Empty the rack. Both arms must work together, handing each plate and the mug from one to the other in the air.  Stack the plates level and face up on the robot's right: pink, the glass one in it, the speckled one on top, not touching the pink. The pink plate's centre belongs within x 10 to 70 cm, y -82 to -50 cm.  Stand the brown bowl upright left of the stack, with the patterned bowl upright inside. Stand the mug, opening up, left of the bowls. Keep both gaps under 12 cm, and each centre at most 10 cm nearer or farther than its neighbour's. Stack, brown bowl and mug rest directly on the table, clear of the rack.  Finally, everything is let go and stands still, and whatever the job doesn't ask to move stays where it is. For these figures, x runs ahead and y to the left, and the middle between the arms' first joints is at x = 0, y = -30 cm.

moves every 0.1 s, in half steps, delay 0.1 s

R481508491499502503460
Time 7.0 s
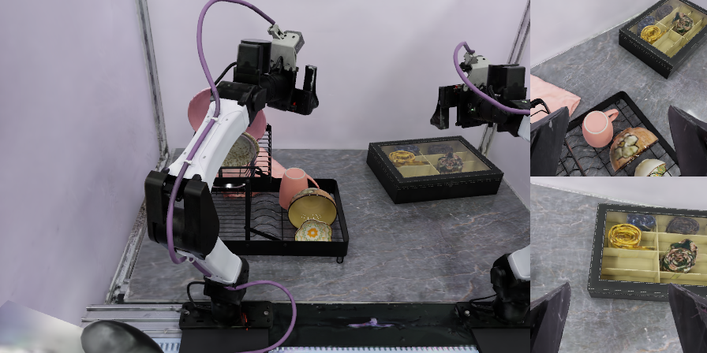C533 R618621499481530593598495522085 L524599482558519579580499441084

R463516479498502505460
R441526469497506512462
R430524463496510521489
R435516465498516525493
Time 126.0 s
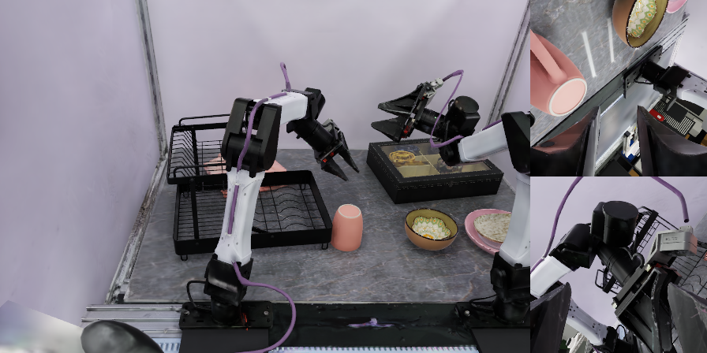C533 R575621502412477541503584555084 L560655486574566492566425498030

R482584458511518465500 L501440517507506451500
R480590454512518462500 L500440520507504449500
R482596453514520461500 L498436520505504446500
R485596454510520463500 L497440519505504450500
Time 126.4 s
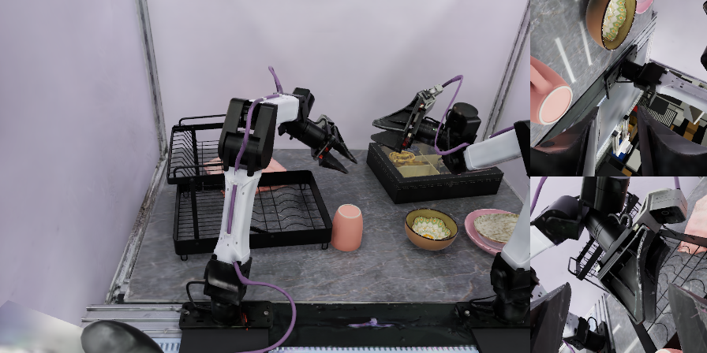C533 R572628494412485545519576562084 L560651489585552492552415499030

R486598452512520462500 L493436520506504447500
R486598452513522460500 L492432523506504447500
R488596453510520463500 L493438518507504449500
R490598450511520460500 L493444509509506461500
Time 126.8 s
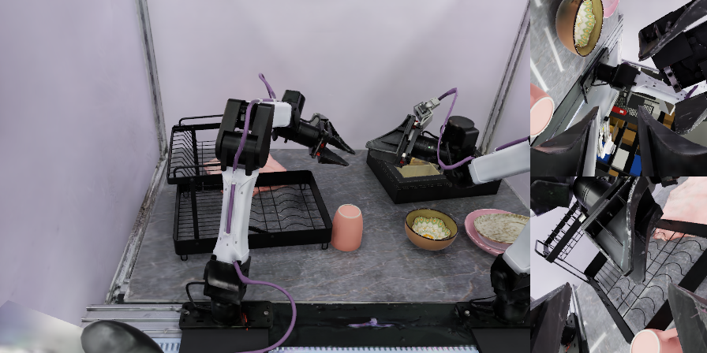C533 R569637486414494551535566566084 L560647494593535493535406503030

R492602451513522460500 L494452501512506473500
R494600455511520460500 L493458494514506481500
R495600452512522458500 L492466492511506485500
R497600453516524456500 L492472491510506487500
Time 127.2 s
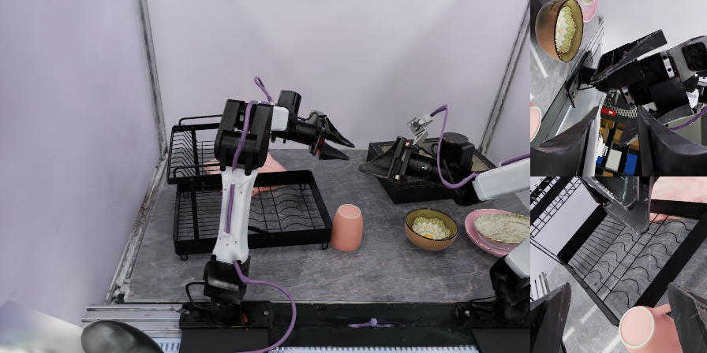C533 R566646477417502556548555569084 L560644496596526494526404503030

R502594458513522460500 L491474489511506489500
R504596459514522457500 L490476491509504492500
R507590466515526459500 L492478492508502494500
R507586465515524459500 L496484495507502495500
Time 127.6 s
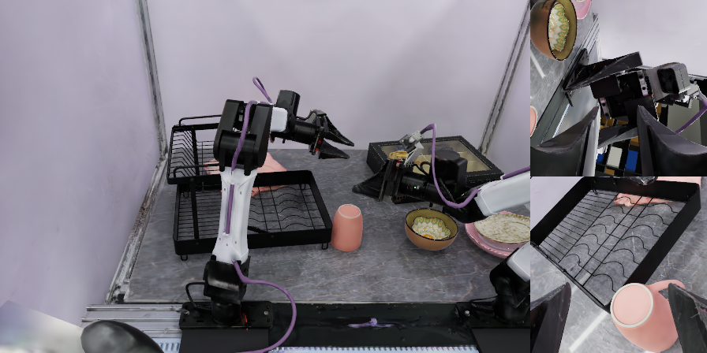C533 R563655469422510562560540569084 L559642495597522492523403501030

R509578470514522461500 L499494498
R515564485516522465500 L501504502
R517560488514520468500 L501510502
R514560487512518471500 L501510502
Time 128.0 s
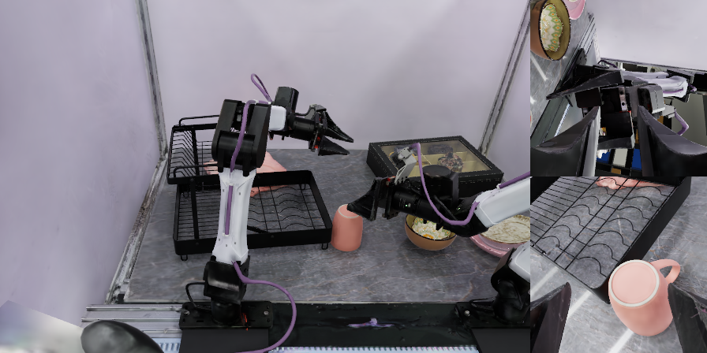C533 R561662464429516568570525567084 L559639494598520492520402497030

R514554487509516475500 L502510504
R514542492507512482500 L501510502
R513540494508512479500 L501508502
R511542495511512476500 L501510502
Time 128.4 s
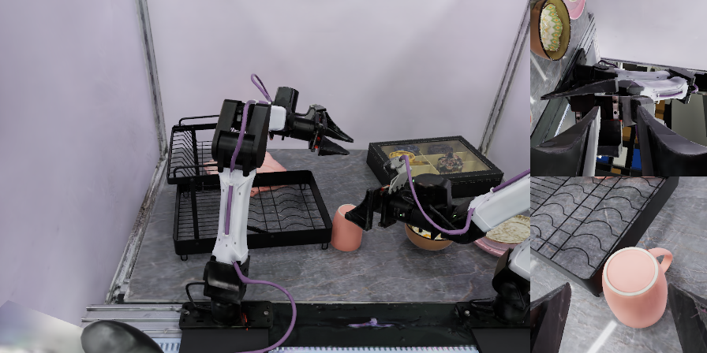C533 R560666463434518573575516564084 L559639494598520492520402497030

R507544491513512468500 L501508502
R506540493513512470500 L501508502
R507528497510512478500 L501508502
R508516503507508486500 L501508502
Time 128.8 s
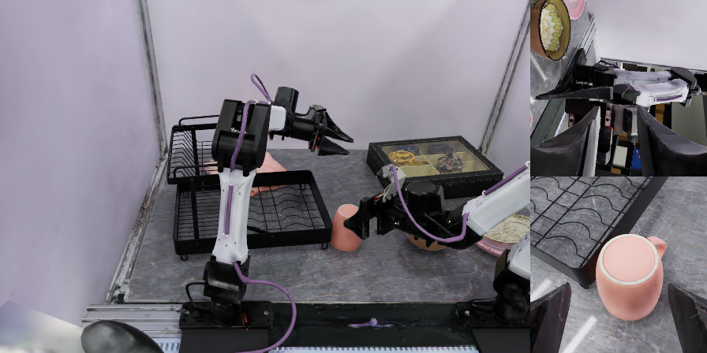C533 R560671461439522576579504561084 L559639494598520492520402497030

R506506504506506493500 L501508502
R503502501505504496500 L501508502
L501508502
R499504498 L501506502
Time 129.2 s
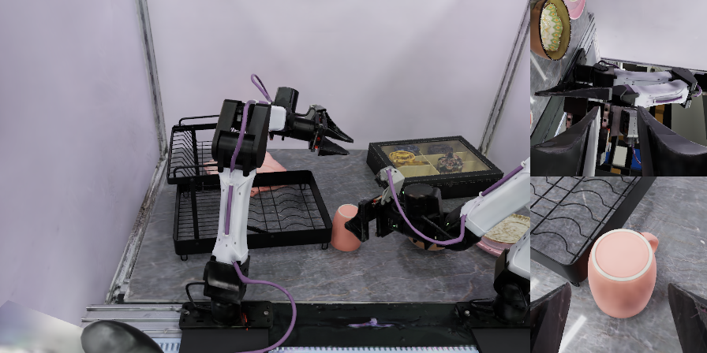C533 R561672462443523579581501559084 L559640494598520492520402498030

R497504497 L501504502
R497506499
hold
hold
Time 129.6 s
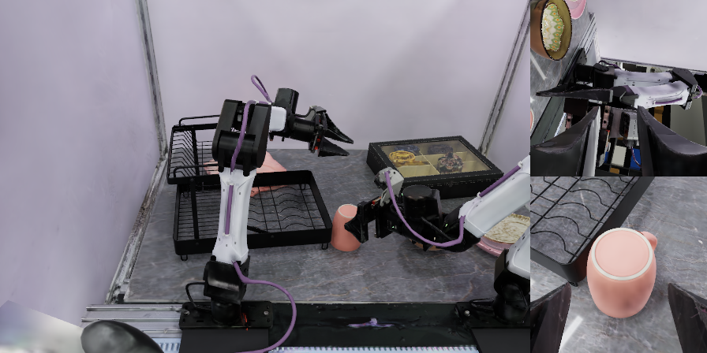C533 R561673462443522579581499558084 L559640494598520492520402498030

hold
hold
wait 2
R495508513500498500494
R488516527500500500494
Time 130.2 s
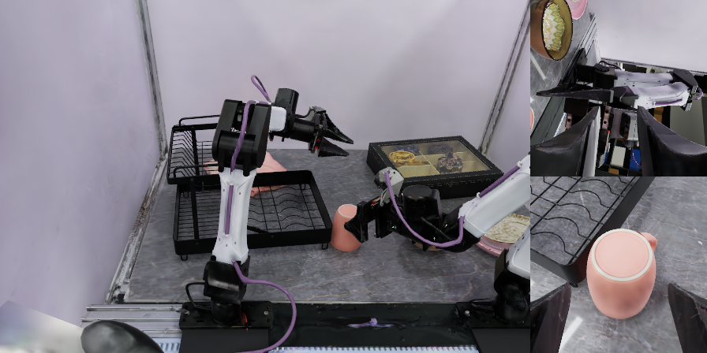C533 R561673462443522579581499558084 L559640494597521492521402499030

R480518539500498500495
R473510544
R474496537
R475490528502496506500
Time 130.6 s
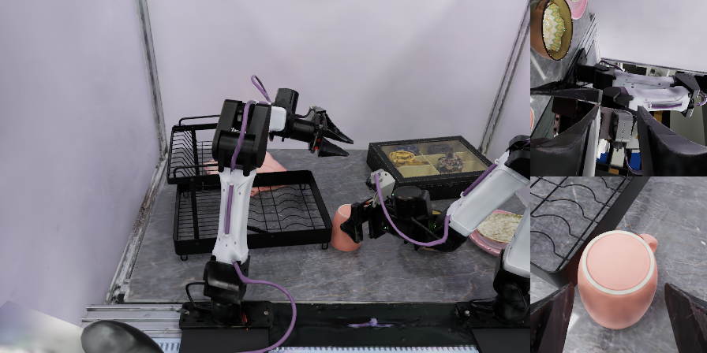C533 R558677467445524580582497557079 L559640494597521492521402499030

R479494522502496504500
R483496522
R490500517
R496500511
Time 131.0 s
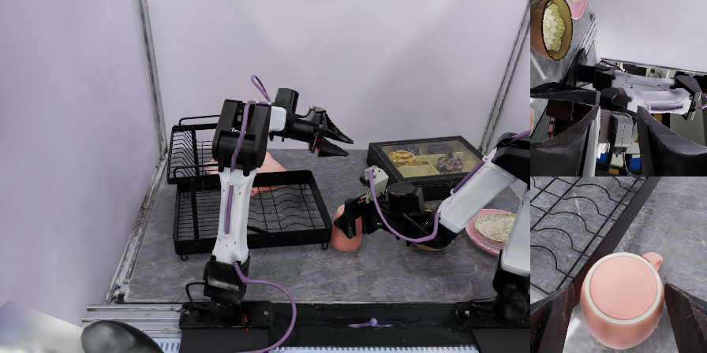C533 R555677470444523580582498558079 L559640494597521492521402499030

R498498505499498503461
R498496505499498503461
R498498505499498503469
R500498504499498503469
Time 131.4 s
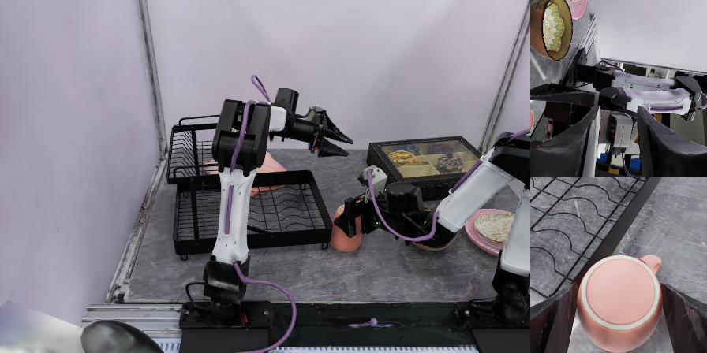C533 R555677470444523580581497558072 L559640494597521492521402499030

R500498504499498503469
R499498503
hold
R503480501
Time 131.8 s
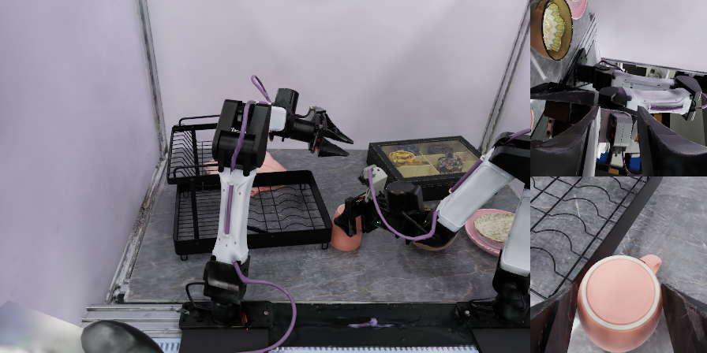C533 R555677471443523579581498559072 L559640494597521492521402499030

R506460499
R516434502
R523410503
R535402516501508522490
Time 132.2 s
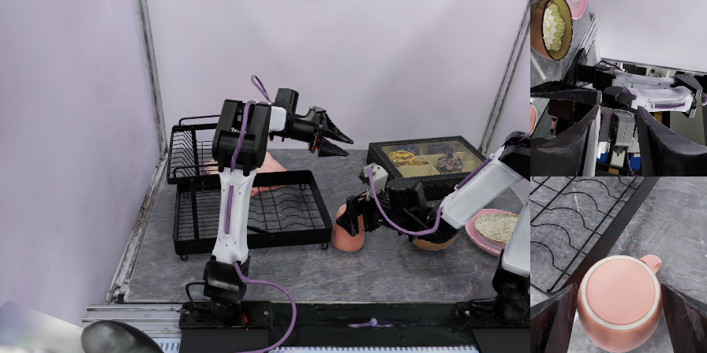C533 R557675470443527578580497560072 L559640494597521492521402499030

R542404528499514538490
R553428532494518548490
R559446531492520553490
R560458522492518558490
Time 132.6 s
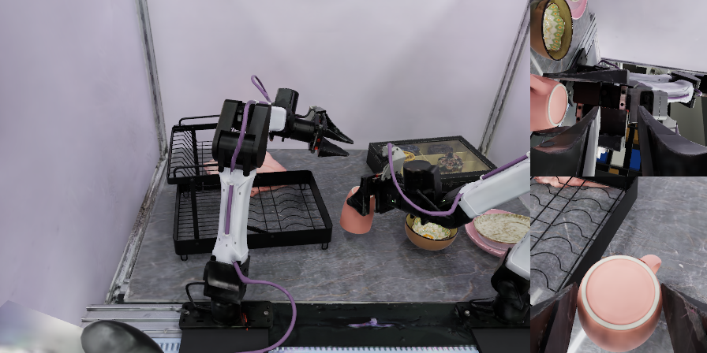C533 R565665476447522582585509553072 L559640494597521492521402499030

R556456519494516563490
R545444520499516570490
R538428523504516575490
R533422521506516576490
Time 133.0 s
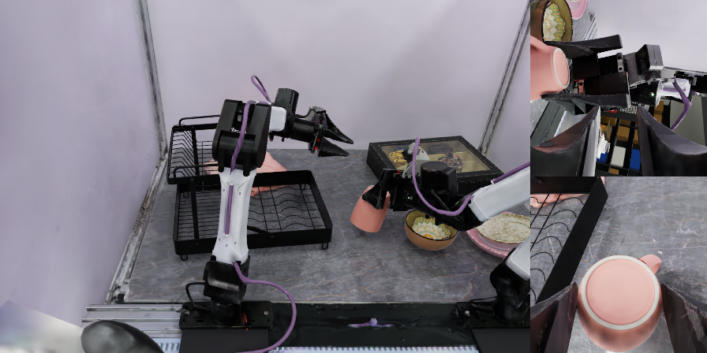C533 R576667480454521586587531539072 L559640494597521492521402499030

R530420520509516577490
R529422518509516577490
R527426517509516577490
R524432516508516575490
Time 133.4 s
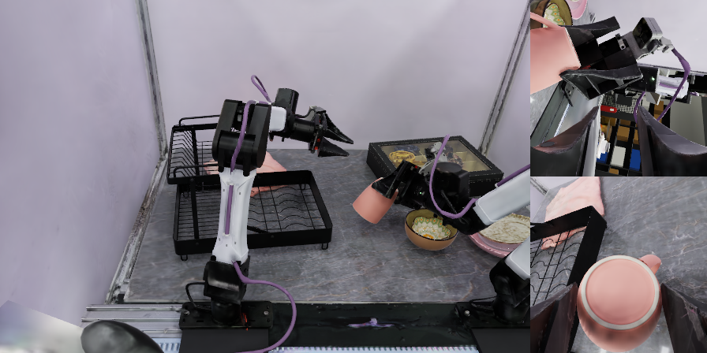C533 R582663484459512591579555528072 L559640494597521492521402499030

R523438514507518573490
R523440512507518573490
R524438511507520573490
R525436513507524573490
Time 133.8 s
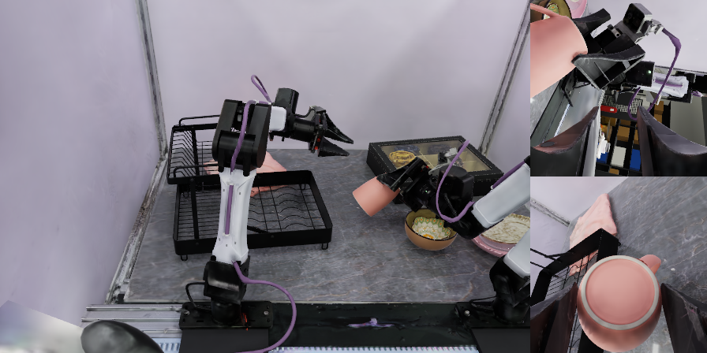C533 R584662487465507593563575518072 L559640495597521492521402499030

R526436511508526575490
R524438509508528575490
R523442508506528576490
R519444503505526574490
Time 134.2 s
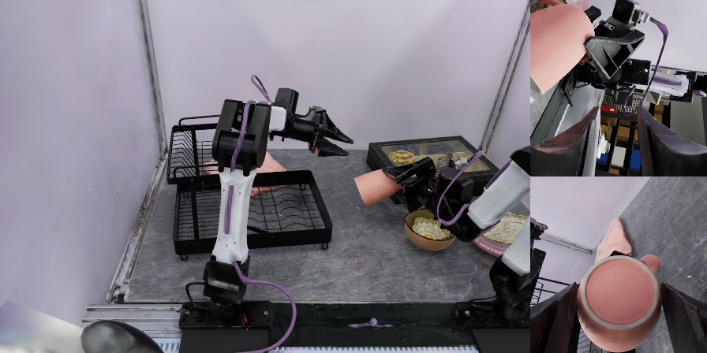C533 R587661490476504597544590507072 L559640495597521492521402499030

R513444499506524576490
R508444499506526576490
R506446499506526576490
R503444501506528576490
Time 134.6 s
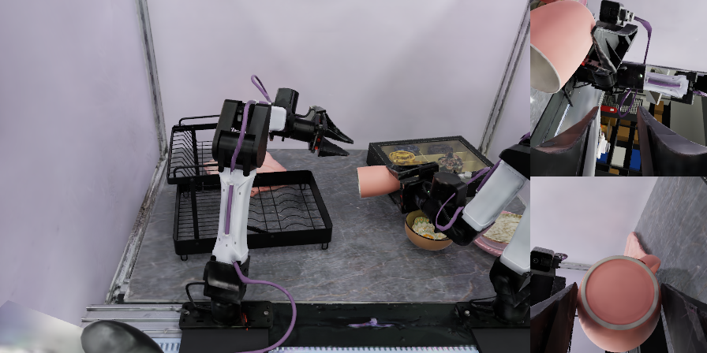C533 R588661491486505599520598498072 L559640495597521492521402499030

R502440506507530577490
R503436507511524563490
R507440506513518546490
R510452502512512532490
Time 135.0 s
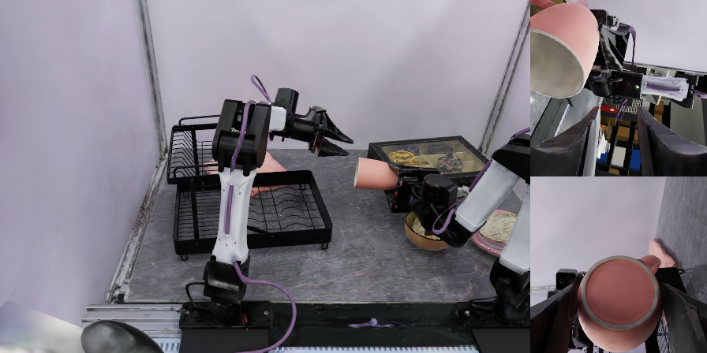C533 R587659491495505600496600495072 L559640495597521492521402499030

R506458499512508523490
R502460499510506519490
R499460498512504517490
R497462499511502515490
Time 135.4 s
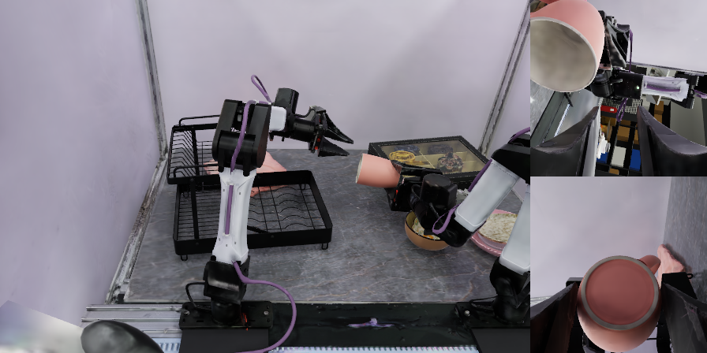C533 R589659491499504600490599495072 L559640495597521492521402499030

R497464499512502512490
R500470500508500509490
R500478500507500506490
R500488500
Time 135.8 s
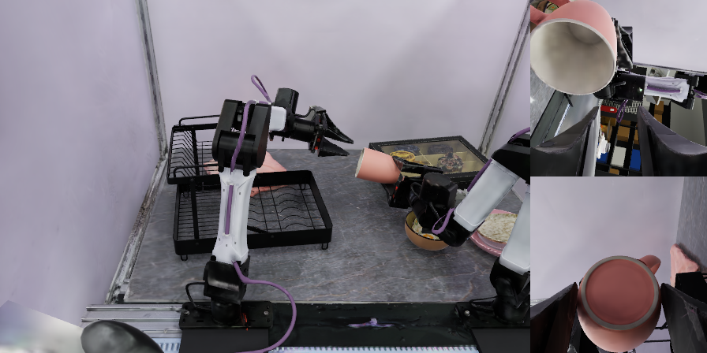C533 R588655491500501600485599499072 L559640495597521492521402499030

R499492498
R500496500
hold
hold
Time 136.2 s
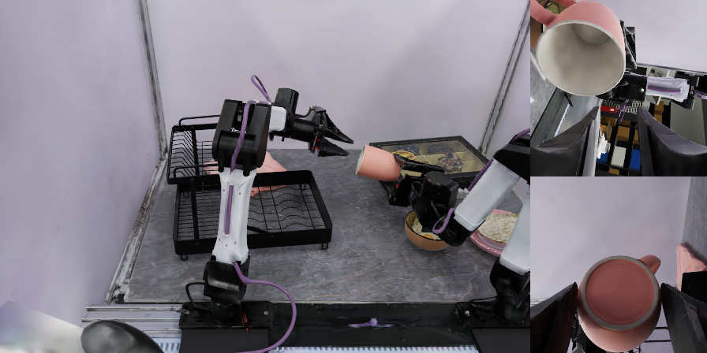C533 R588654491500499600483599501072 L559640495597521492521402499030

R500504500
R500504500
R500504500
R500504500
R500504500
R500504500
R500504500
R500504500
R500504500
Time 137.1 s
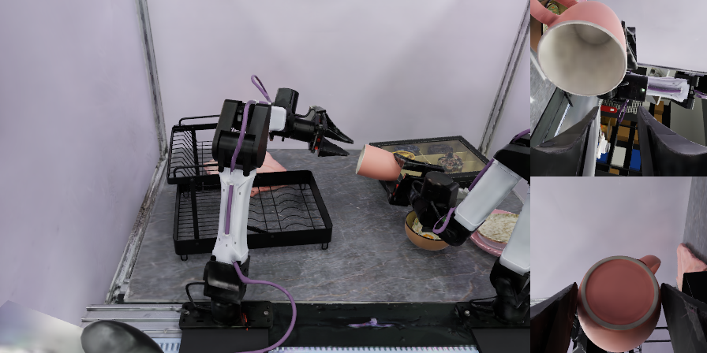C533 R588653491500499600484599501072 L559640495597521492521402499030

R500504500
R500504500 L521500504501500502500
R500504500 L541502511502502504500
R500504500 L538502512
L546508506
L542512502
L543510503
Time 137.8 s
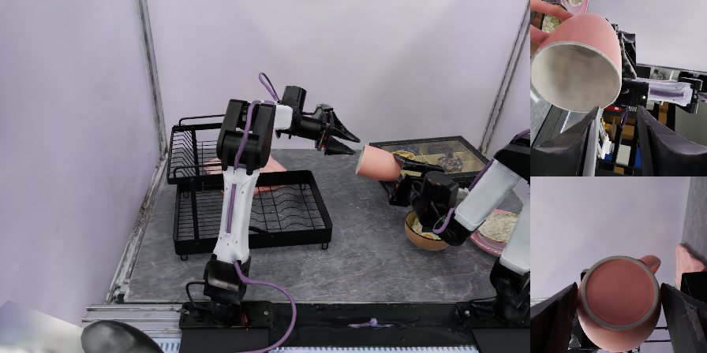C533 R588654491500499600484599501072 L564640496597522491522402496030

L535506505
L530504504
L527500506
L527500506
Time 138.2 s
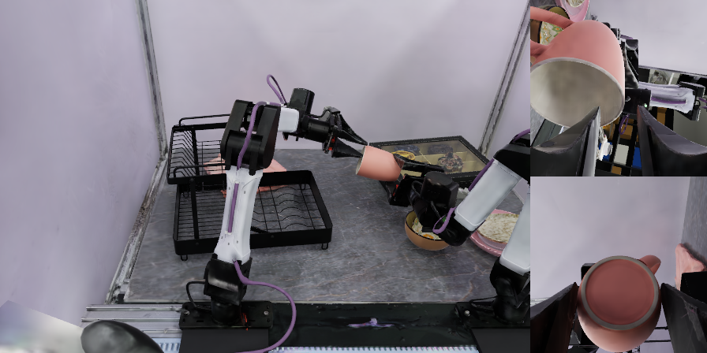C533 R588654491500499600484599501072 L569642495597523491522403497030

L521502504
L521504504
L521504504
L525504502
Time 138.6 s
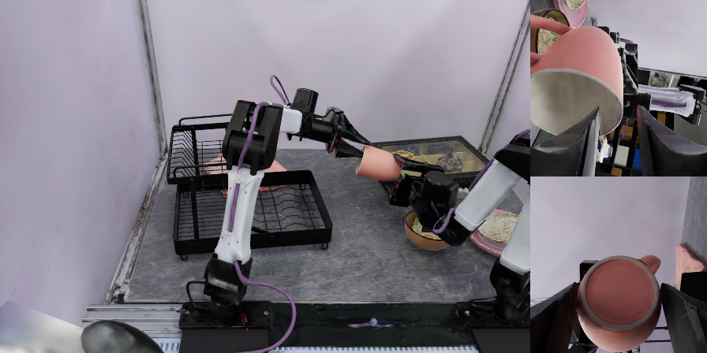C533 R588654491500499600484599501072 L571642495597523491522403497030

L525504502
L519502503
L513500505
L509498505500498500470
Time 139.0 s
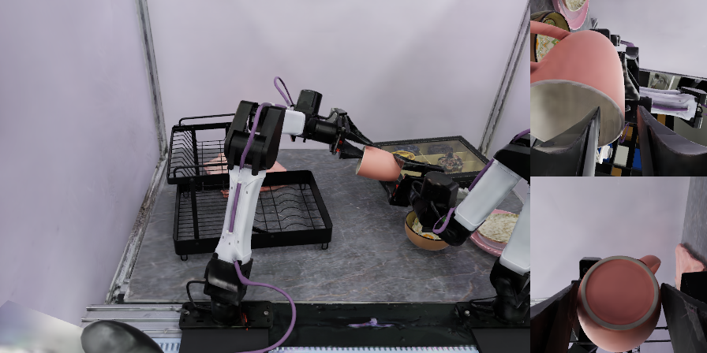C533 R588654491500499600484599501072 L573643495597523491523403498030

L507498506500498500470
L506500504500498500482
L505504502
L505504502
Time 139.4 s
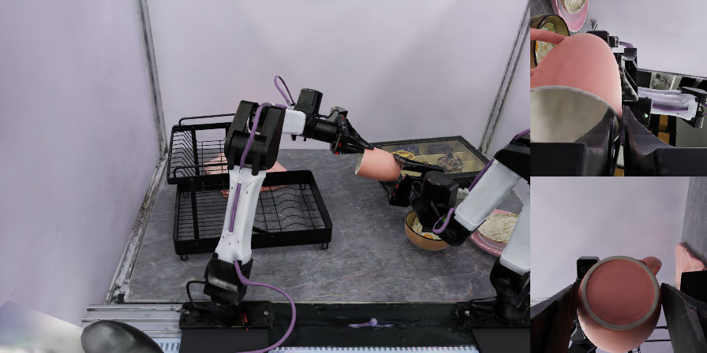C533 R588654491500500600484599500072 L574642496597522491522403496004

L505504502
L505504502
L503504503
L503504501
